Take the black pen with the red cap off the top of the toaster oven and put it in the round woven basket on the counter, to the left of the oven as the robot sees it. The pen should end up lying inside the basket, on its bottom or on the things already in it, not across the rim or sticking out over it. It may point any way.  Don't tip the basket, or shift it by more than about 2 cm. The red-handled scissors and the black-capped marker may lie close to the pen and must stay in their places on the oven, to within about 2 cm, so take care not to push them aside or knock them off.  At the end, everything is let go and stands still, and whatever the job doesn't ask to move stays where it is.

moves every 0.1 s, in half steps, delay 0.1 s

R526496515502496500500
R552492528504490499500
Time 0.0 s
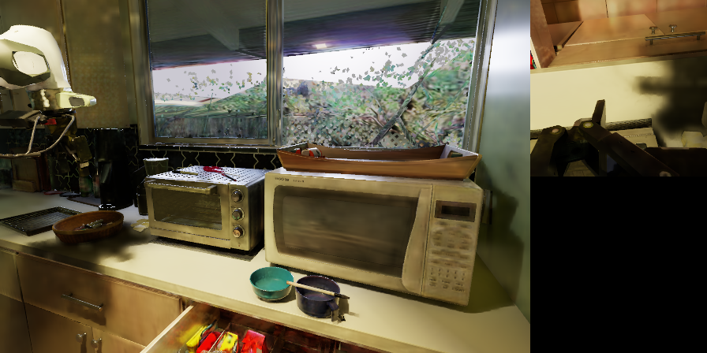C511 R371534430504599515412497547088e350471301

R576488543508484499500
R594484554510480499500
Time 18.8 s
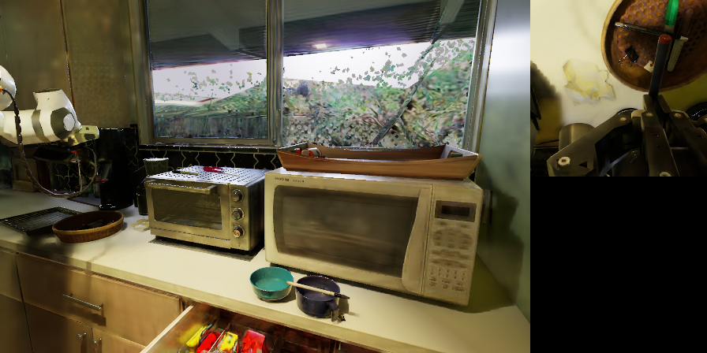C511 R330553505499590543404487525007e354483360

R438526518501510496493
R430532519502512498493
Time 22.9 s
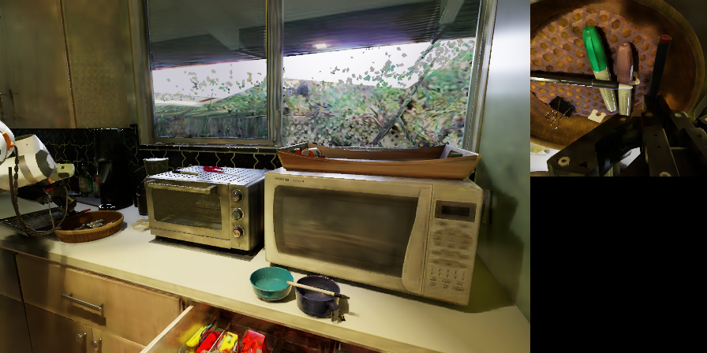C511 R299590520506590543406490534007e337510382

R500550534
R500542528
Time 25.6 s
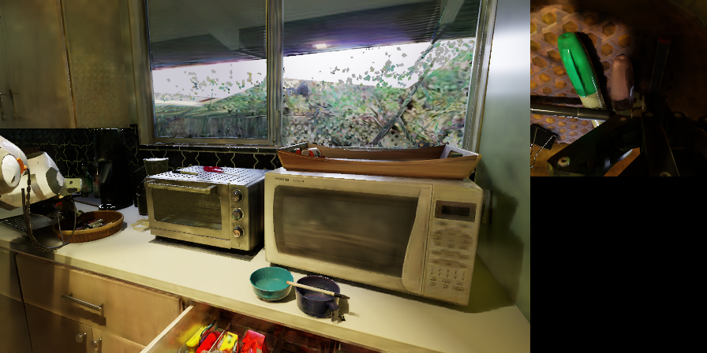C511 R299604526504590544407488534007e337524388

R499490494500500500510
R501484492
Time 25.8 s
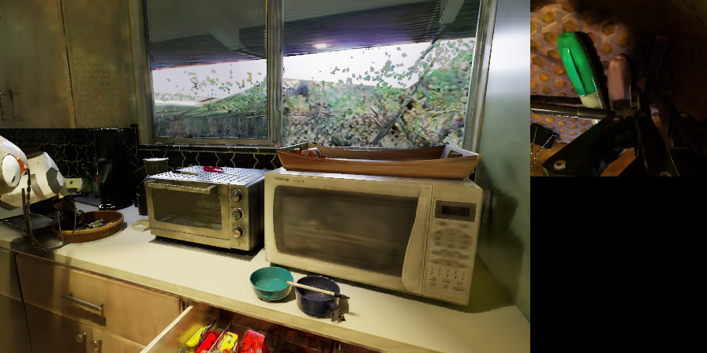C511 R299604527504590544407488534016e337524388

R500458482
R500434472
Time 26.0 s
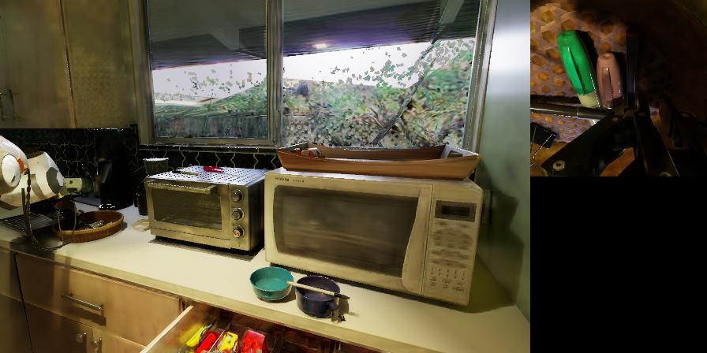C511 R299603527504590544407487533017e337523388

R501408458
R505392443
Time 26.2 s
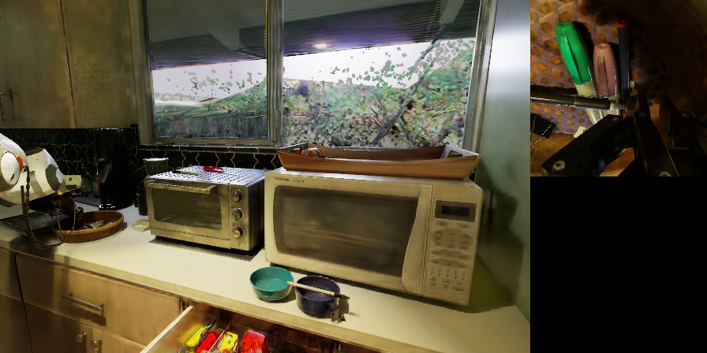C511 R298599527503589545407486533017e337521387

R508396434494502497540
R513404430491502495540
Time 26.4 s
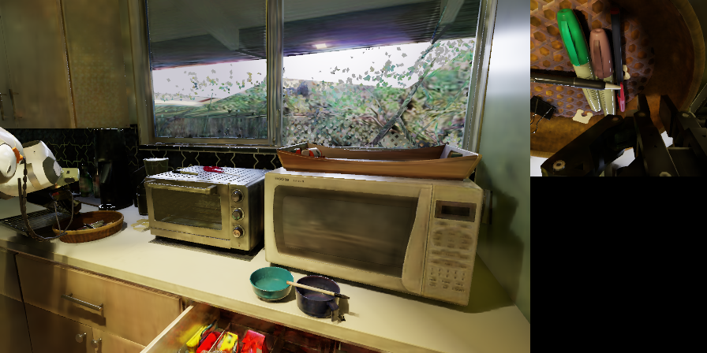C511 R298590526502589546407485533019e338516385

R514428434491502495540
R515448442493502495540
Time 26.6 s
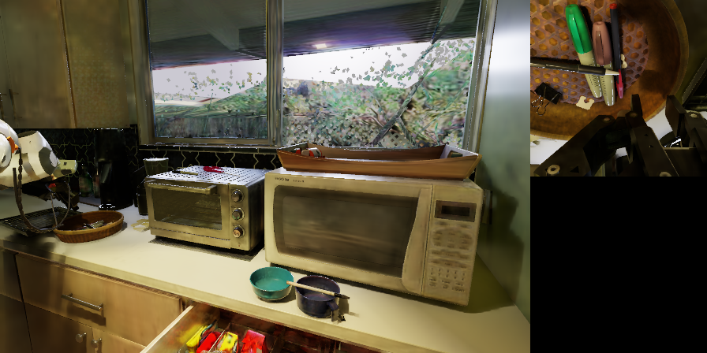C511 R298583523502589546407485533033e338511382

R514476452493502495540
R513494462493502495540
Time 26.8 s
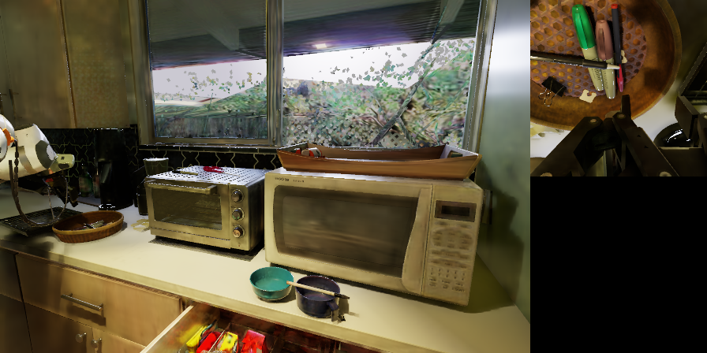C511 R298578521502589546407485533050e339507380

R512502468493502495533
R511504472495502495524
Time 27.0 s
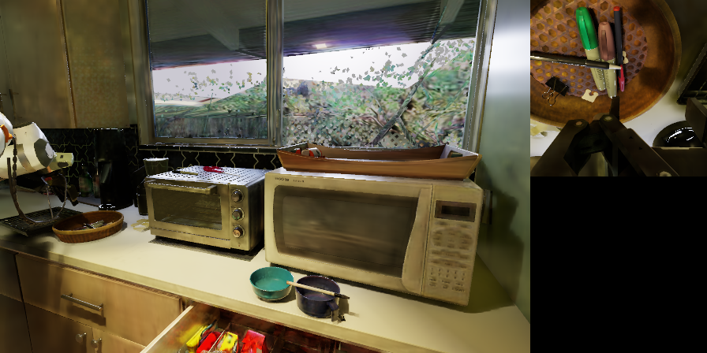C511 R298577520502589545407485533068e339505379

R509502475495502495516
R509500477495502495507
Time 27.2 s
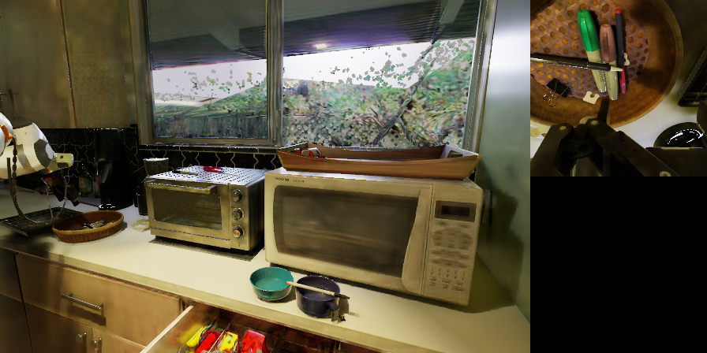C511 R298578519502589545407485533084e339505379

R510498481495502495500
R508496487
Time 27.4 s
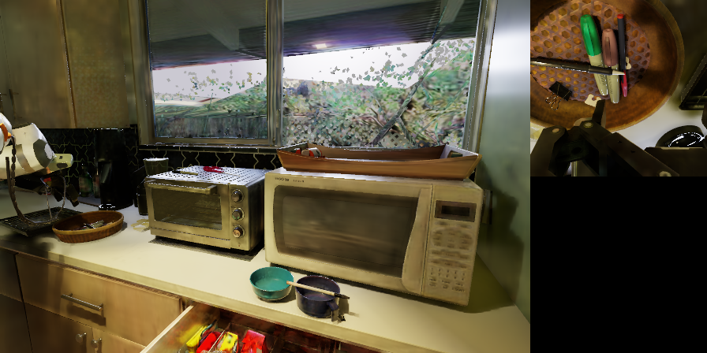C511 R298578518502590544407486533088e339504379

R507496493
R506498499
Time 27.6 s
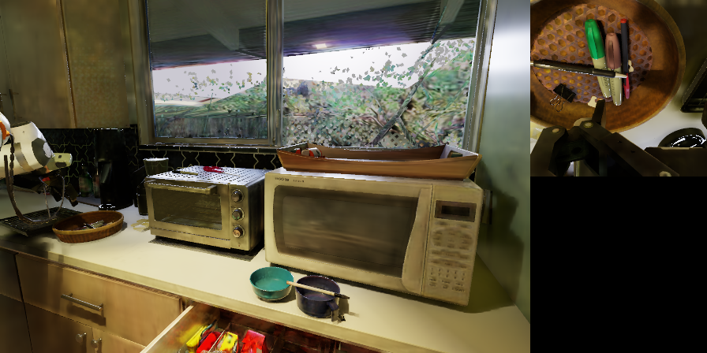C511 R299578516503590543407488533088e339503378

R504502503
R502502504
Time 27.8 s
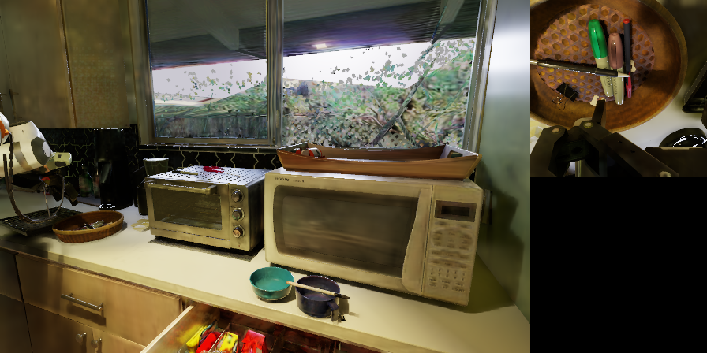C511 R299577516504590542406488533088e339503377

R501502504
R499502504
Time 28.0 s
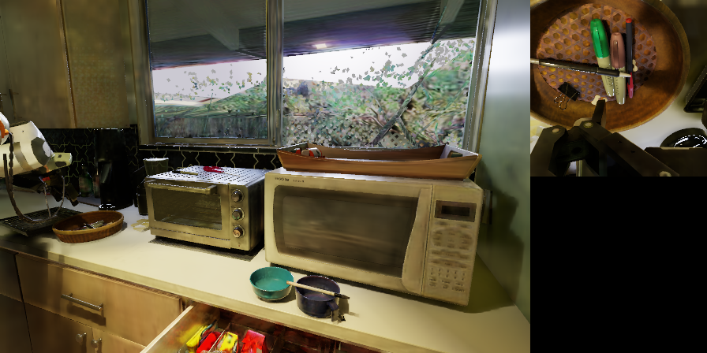C511 R300578516504590542406489533088e339503377

R497502504
R497502504
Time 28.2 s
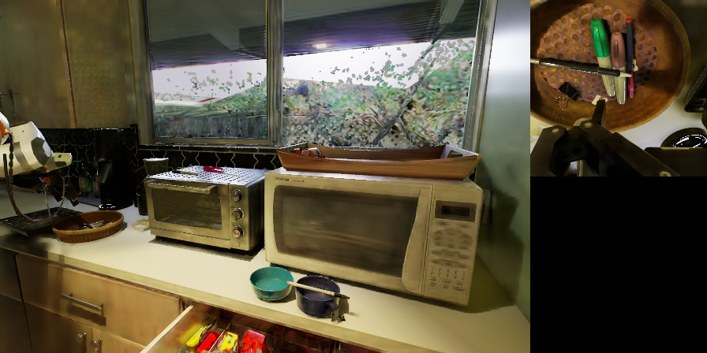C511 R300578516505590543407489534088e339503377

R497502504
R499502504
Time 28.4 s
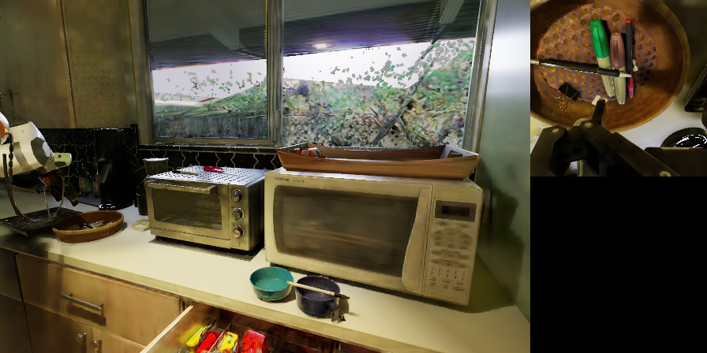C511 R300578516505590543407489534088e339503377

R499502504
R499502504
R499502504
R499502504
R499500504
R499500504
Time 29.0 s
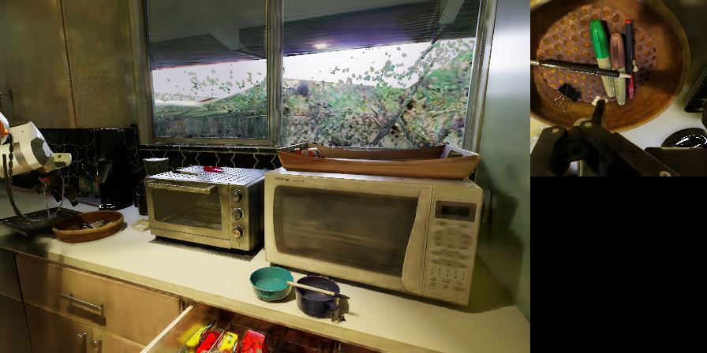C511 R299578516505590542407489534088e339503377

R499498504
R499498506
R499498506
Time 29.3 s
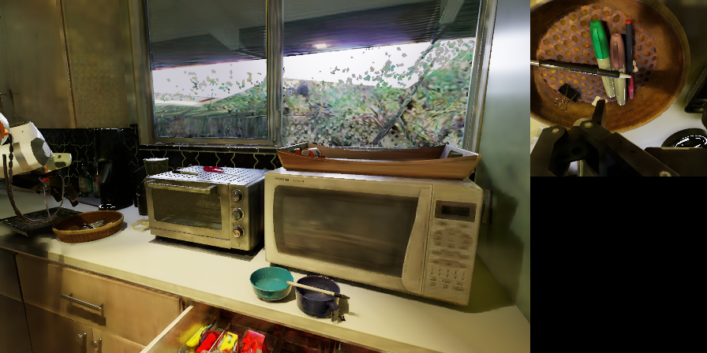C511 R299578516505590542407489534088e339503377

R499498506
R499498504
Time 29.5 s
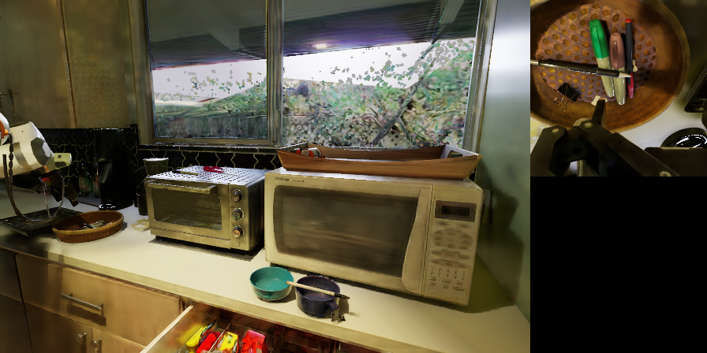C511 R299578516505590543407489534088e339503378

done
